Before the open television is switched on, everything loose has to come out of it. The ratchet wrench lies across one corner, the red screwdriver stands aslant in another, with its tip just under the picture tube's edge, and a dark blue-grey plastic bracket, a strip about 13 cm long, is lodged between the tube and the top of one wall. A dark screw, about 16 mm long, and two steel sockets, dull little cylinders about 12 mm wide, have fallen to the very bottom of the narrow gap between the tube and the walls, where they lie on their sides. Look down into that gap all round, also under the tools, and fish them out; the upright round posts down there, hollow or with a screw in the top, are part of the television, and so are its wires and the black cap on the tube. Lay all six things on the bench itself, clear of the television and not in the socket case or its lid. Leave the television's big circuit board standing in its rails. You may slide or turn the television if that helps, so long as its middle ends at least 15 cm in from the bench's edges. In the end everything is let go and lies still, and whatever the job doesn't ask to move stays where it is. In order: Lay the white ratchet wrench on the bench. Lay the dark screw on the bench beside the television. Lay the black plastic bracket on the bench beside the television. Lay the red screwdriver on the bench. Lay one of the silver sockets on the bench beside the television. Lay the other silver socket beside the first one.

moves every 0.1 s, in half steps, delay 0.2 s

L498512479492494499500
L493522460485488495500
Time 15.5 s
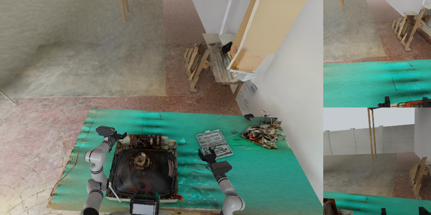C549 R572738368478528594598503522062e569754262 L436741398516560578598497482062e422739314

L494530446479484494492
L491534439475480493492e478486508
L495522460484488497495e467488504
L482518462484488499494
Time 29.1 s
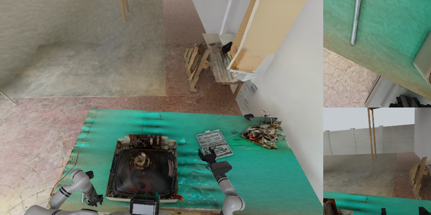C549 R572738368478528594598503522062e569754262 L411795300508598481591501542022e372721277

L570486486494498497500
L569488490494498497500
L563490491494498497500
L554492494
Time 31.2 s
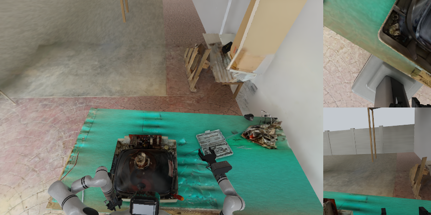C549 R572738368478528594598503522062e569754262 L439790295511596474590502544022e383724301

L478502555520528504500
L477502557520528504500
L479502551516526503500
L484502542512518502500
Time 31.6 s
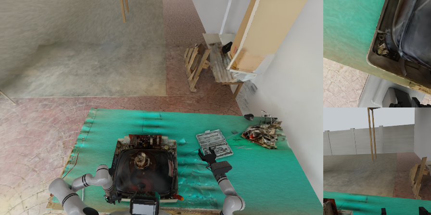C549 R572738368478528594598503522062e569754262 L436790305505599485597499525022e384722303

L486508532511516504500
L489512526512518502500
L494510523510516502500
L493508515508512501500
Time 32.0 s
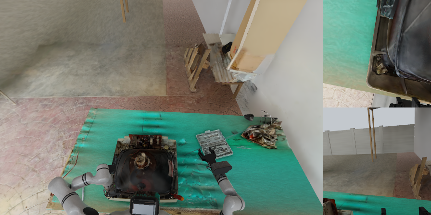C549 R572738368478528594598503522062e569754262 L433792312502600493600499510022e384720304

L498508512506510501500
L497512508506508501500
L499512508506508499500
L499512506504508501500
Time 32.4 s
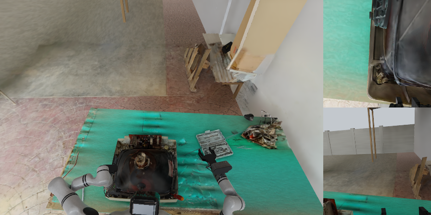C549 R572738368478528594598503522062e569754262 L432793315500600497600500503022e383721303

L499512506504508501500
L501506504
hold
hold
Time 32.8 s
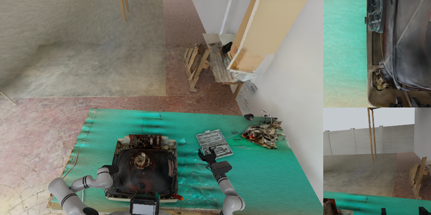C549 R572738368478528594598503522062e569754262 L432796316500600500600500497022e383722302

hold
L500530500
L500560502
L502566498
L504562501
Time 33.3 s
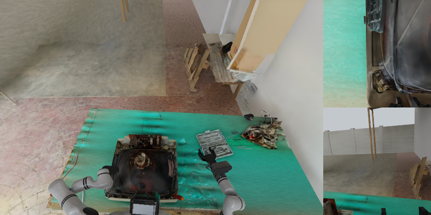C549 R572738368478528594598503522062e569754262 L431802316500600500600500496022e383724300

L504536501
L504530501
L500538500
L500534498
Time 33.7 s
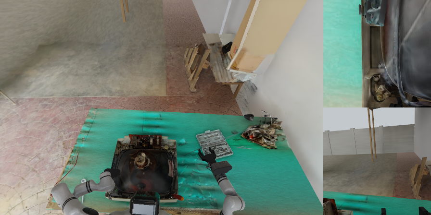C549 R572738368478528594598503522062e569754262 L432811316500600500600500496022e384729296

L502528500
L502524500
L502520498e506518487
L500516500e506516489
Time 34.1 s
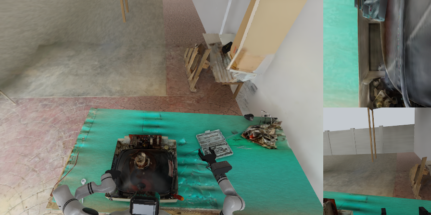C549 R572738368478528594598503522062e569754262 L432817316500600500600500496021e385732294

L500516498
L500516500
L500514498
L500512500500498500489
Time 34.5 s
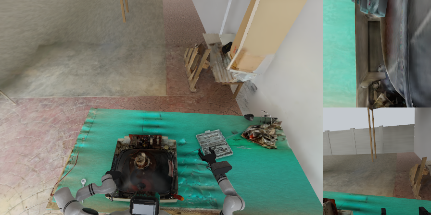C549 R572738368478528594598503522062e569754262 L432821316500600500600500496022e386734292

L500510500500498500489
L500506500500500500483
L500502498500500500488
L500502500500500500495
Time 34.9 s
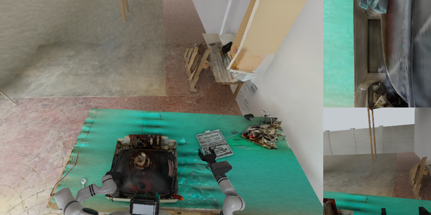C549 R572738368478528594598503522062e569754262 L432822316500600500600500497006e386735292

L500502500500500500495
L500500500500500500495
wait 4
L500486500
L500470500
L498452502
L496440501
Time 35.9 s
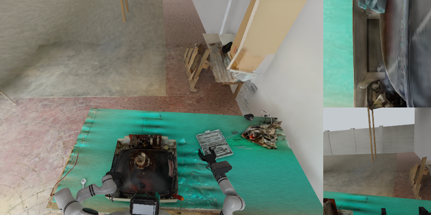C549 R572738368478528594598503522062e569754262 L432821316501600500600499497006e386734292

L496420501
L496404501
L490398500
L484396501e494450533
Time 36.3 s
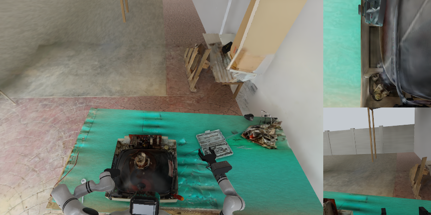C549 R572738368478528594598503522062e569754262 L433803316501600500600499498006e383728297

L455434502e474458495
L433474502
L423488500
L453494502
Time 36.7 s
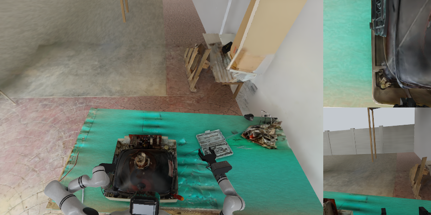C549 R572738368478528594598503522062e569754262 L425789317501600500600499495006e379720298

L453508500
L442516504
L426518505
L455510502
